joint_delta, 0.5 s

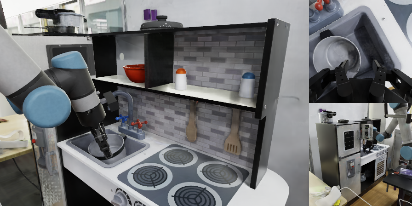R joints -195 -67 123 -164 -88 16, 570 -6 18, 30 -5 -95, -49 -87 -11, 55. Camera 202 -496 328, 75 60 -27, 62 -78 0

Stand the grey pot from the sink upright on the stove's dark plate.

R505557491446492503479
